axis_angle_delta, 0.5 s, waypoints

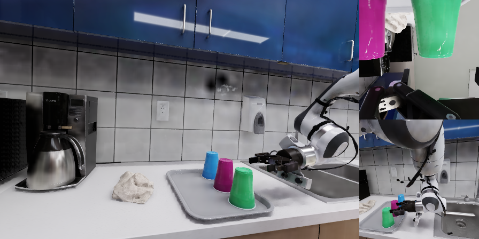R 450 -4 139, 1 99 -14, -100 1 0, 88. Camera -61 439 311, 96 -28 -4, -27 -96 5

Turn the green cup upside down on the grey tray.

done
